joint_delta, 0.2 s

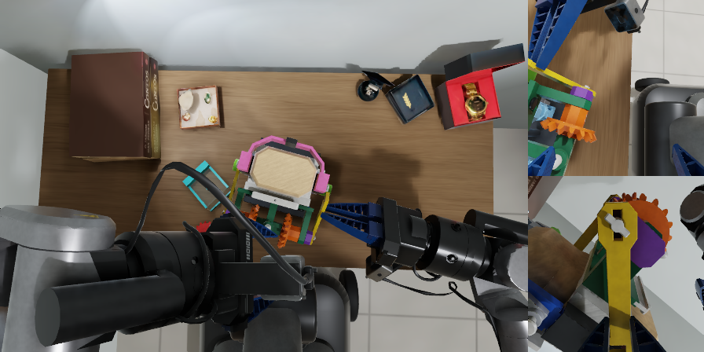R joints 11 -39 2 -114 -127 62 44, 272 -79 282, 26 97 1, -67 17 72, 13. L joints -59 52 -21 -141 101 87 80, 201 13 353, -6 -58 -81, -99 -5 10, 74. Camera 292 5 858, 6 4 -100, 1 -100 -4

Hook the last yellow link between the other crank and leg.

R491492512518488496541487 L500500500500500500500501
